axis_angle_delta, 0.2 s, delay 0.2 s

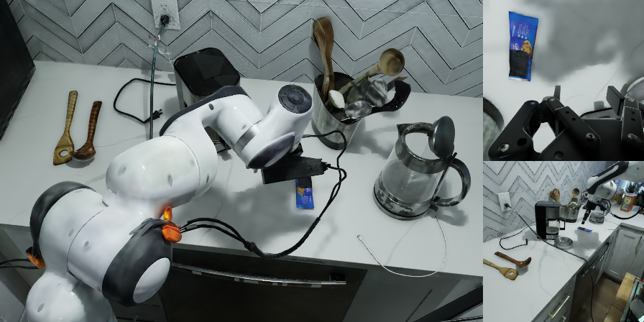R 552 -231 119, 23 14 -96, -37 93 5, 66. Camera -186 -279 1090, 61 10 -79, 16 -99 0

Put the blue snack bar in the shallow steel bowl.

position: 3.0 -9.8 -7.3; rotation: -0.33 0.70 -0.64 19.6; gripper: 6.6
